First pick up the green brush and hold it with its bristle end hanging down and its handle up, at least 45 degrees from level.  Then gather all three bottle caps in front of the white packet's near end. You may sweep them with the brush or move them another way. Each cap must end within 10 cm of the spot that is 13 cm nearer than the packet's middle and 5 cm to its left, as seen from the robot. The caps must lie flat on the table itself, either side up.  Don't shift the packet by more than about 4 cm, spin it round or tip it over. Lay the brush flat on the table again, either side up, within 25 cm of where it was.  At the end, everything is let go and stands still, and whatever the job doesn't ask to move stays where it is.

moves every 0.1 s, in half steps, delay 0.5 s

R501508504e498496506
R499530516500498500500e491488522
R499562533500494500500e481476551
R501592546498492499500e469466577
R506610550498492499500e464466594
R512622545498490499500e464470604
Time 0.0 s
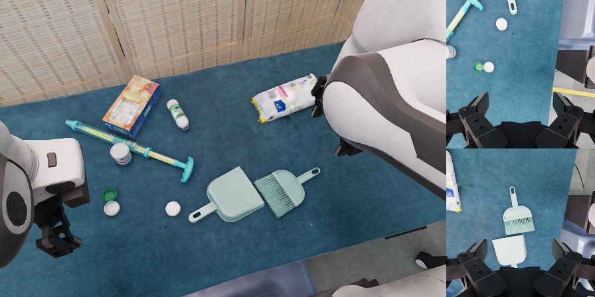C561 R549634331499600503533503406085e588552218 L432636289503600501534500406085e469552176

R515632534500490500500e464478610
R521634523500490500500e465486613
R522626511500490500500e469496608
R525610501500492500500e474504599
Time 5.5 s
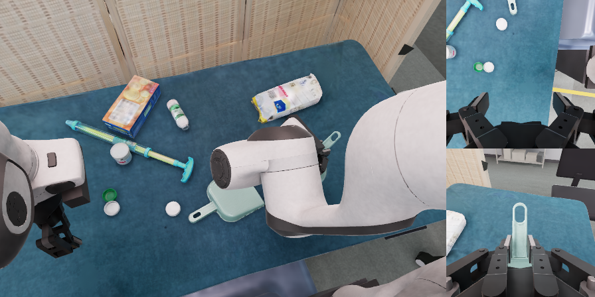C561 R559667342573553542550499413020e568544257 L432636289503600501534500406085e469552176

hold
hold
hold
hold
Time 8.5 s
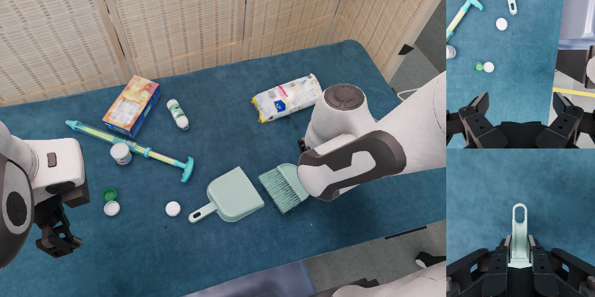C561 R559698341506600503550499413020e572546271 L432636289503600501534500406085e469552176

R501512504
R501508504
R499504502501500502516
R499502502501500502516
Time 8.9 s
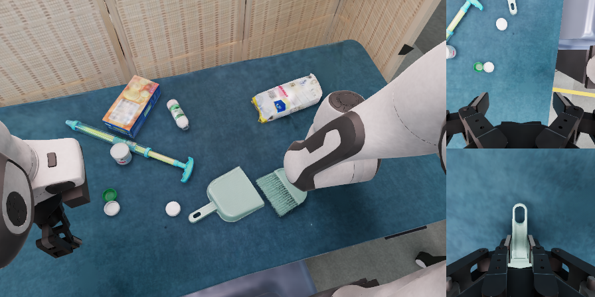C561 R558706341501600500550499413020e567549280 L432636289503600501534500406085e469552176

R499502502502500501516
R501500502500500500509
R499494502
R499488502
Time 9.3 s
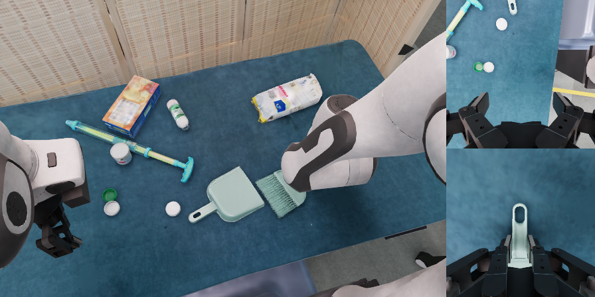C561 R558708341501600500550499413020e566551283 L432636289503600501534500406085e469552176

R492456500
R485426496
R462402487502500501522
R447400482502500501522
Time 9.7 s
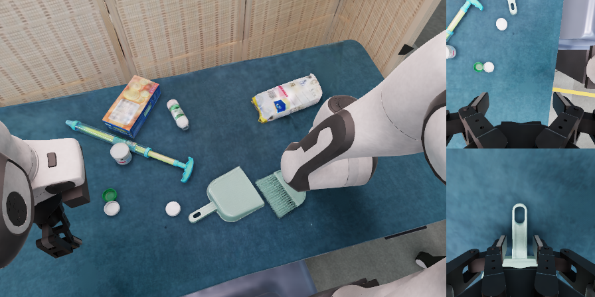C561 R558709341500600500550499413036e566550282 L432636289503600501534500406085e469552176

R462444487500500500519
R489486495498500499511
R510510503
R503504505
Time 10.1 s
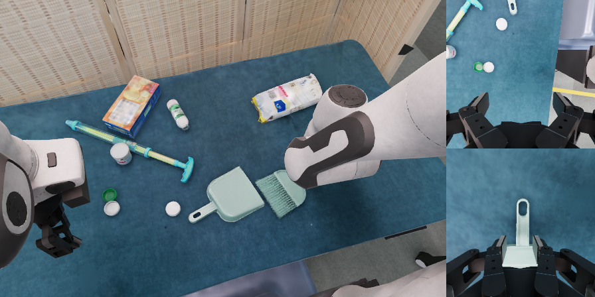C561 R555699341500600500550500413037e570547274 L432636289503600501534500406085e469552176

R497494503
hold
hold
hold
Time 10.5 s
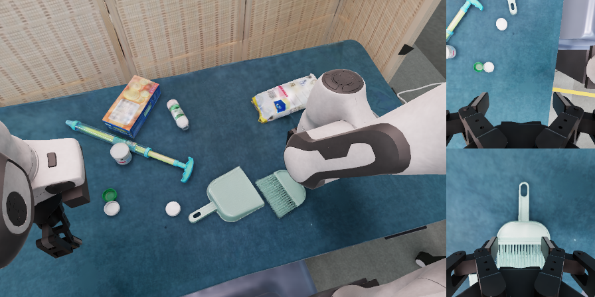C561 R550689339501600499550499413058e576544261 L432636289503600501534500406085e469552176

hold
hold
L470500497e502496509
L404498487e502486530
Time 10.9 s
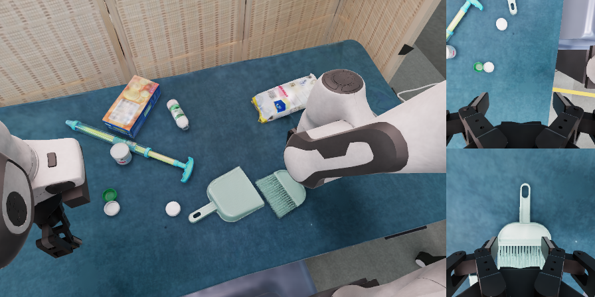C561 R550689339501600500550499414058e575544262 L432636289503600501534500406085e470552176

L344500471e499480548
L363502469e494482544
L445502488e494492519
L503498505
L509498505
hold
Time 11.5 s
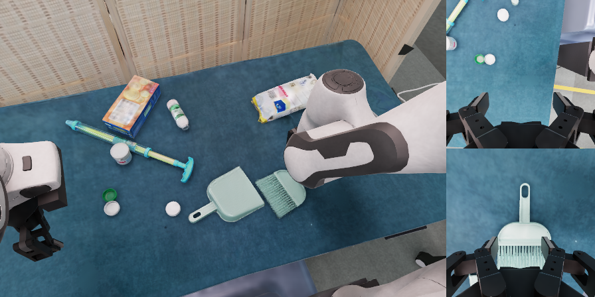C561 R550689339500600500550500413058e576544262 L420636286503600501534500406085e470551179

hold
hold
hold
hold
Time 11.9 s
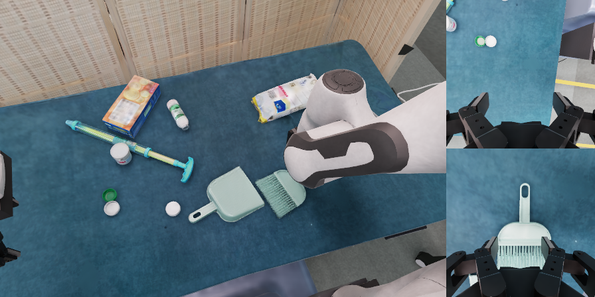C561 R550689339500600500550500413058e576544262 L408636284503600501533500406085e469549184

R491500504e497500503
R457500512502500499500e485502516
R408500521e466506532
R360502522501500496500e442512548
R328506511e429518550
R305508489e421522544
R290512462e411526533
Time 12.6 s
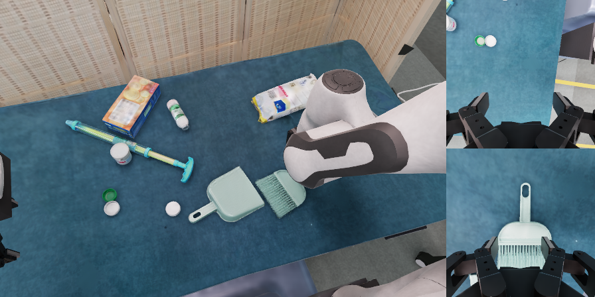C561 R548689340500600500550500414058e574544263 L408636284503600501534500406085e469549184

R286518434e405530520
R302520415e411532512
R345518416498502501500e428530504
R390514428e449522498
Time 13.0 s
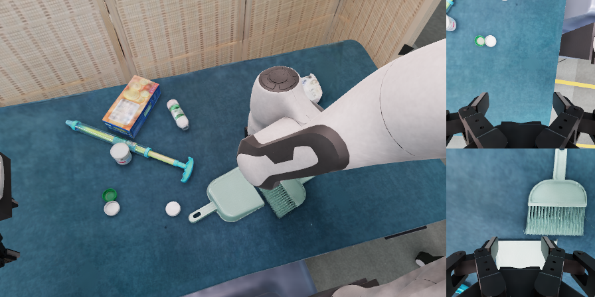C561 R518689342501600502551501414058e563547269 L408636284503600501534500406085e469549183

R435510452e468514497
R477506485e485508500
R502502509
R506500508
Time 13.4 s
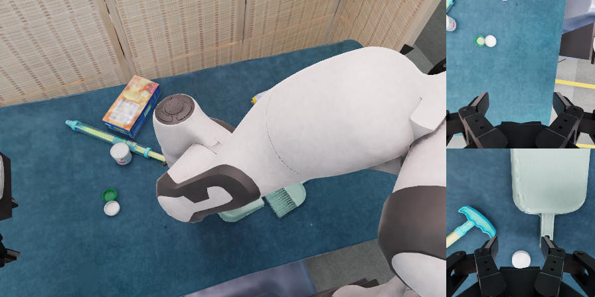C561 R475692326501600501551500414058e546552273 L408636284503600501534500406085e469549183

hold
hold
hold
hold
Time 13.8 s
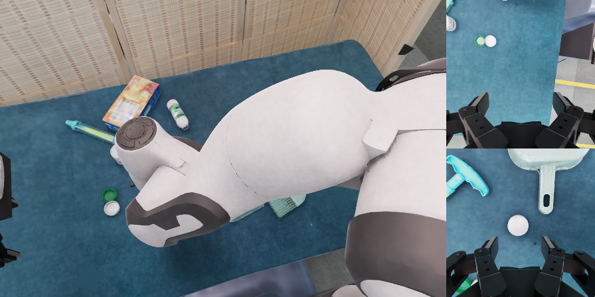C561 R462693317500600500550500413058e540555273 L408636284503600501534500406085e469549183

hold
hold
hold
R499526502
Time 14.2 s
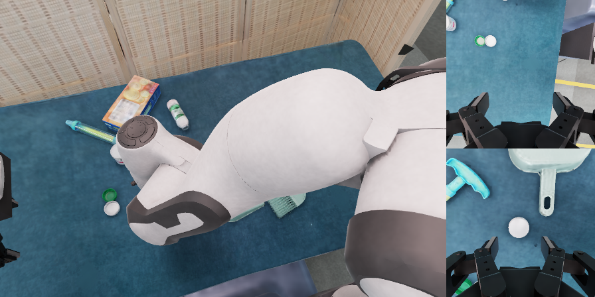C561 R463693317500600500550500414058e540555273 L408636284503600501534500406085e469549183

R501552502
R499568504
R497562503
R497536503
R497522503
R498514501
R498514501
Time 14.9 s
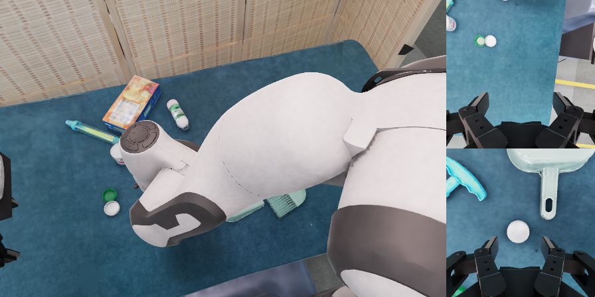C561 R463700318501600500550500413058e537557275 L408636284503600501534500406085e469549183

R499510502500500500460
R499506502500500500460
R498502501499500502460
R498502499499500502466
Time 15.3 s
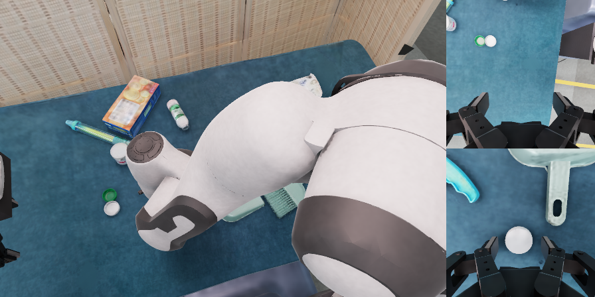C561 R463707318501600500550500413058e532561278 L408636284503600501534500406085e469549183

R498502499499500502475
R500504500500500500477
R500498500500500500477
R500490500500500500477
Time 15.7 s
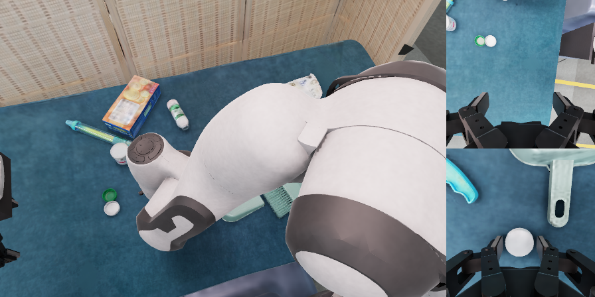C561 R463709318501600500550500413042e532562278 L408636284503600501534500406085e469549183

R507456504
R514422508
R536398519
R552400528
R538448519
R512486503
